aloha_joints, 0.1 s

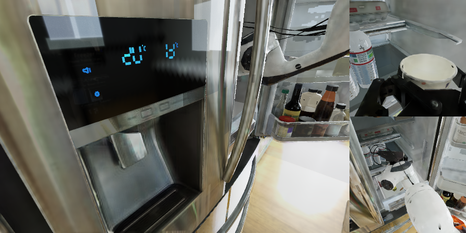R joints 14 8 -22 -105 -106 158 -66, 764 -117 352, 84 -49 -24, -50 -87 1, 80. Camera 272 547 497, 67 -61 -43, -69 -72 -5
[0.241, 0.132, -0.382, -1.824, -1.846, 2.761, -1.149, 0.91]

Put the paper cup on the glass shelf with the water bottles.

[0.231, 0.175, -0.393, -1.780, -1.784, 2.787, -1.181, 0.91]
